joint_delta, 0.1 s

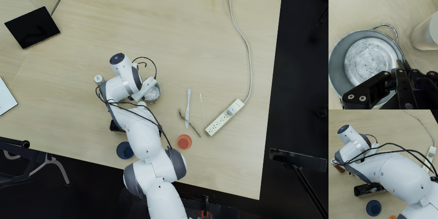R joints 28 70 -1 -47 -9 102 -25, 657 299 53, -15 -27 -95, -82 58 -4, 5. Camera 286 120 1284, 25 4 -97, 16 -99 0

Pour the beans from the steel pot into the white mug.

R497493505486500509500539
